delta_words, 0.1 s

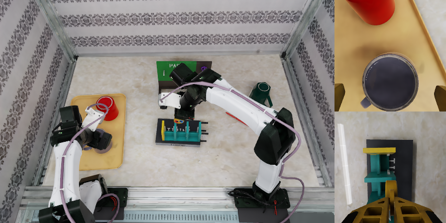R 17 778 453, -34 94 8, 7 -5 100, 4. L -310 839 404, 5 87 48, 93 14 -34, 92. Camera 963, -3 86 51, 100 3 0

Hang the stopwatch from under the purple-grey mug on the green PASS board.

R right 6 up 11 near 22 tipaway 5 ccw 7 tipleft 1 close 4 L right 28 up 14 near 1 tipaway 1 cw 13 tipright 1 open 1
